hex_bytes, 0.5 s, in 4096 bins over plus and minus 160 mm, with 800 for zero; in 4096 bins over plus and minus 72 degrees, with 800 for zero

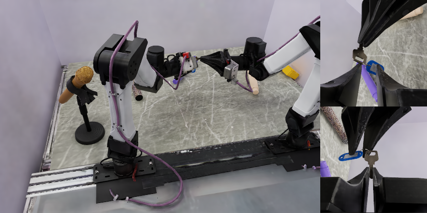R 170 491 857, -100 3 1, -3 -100 5, 6. L 123 511 853, 89 1 45, 31 71 -63, 26. Camera 687, 0 65 76, 100 1 0

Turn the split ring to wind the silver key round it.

8067FA800800800800FFF80980980C8018094CDF92
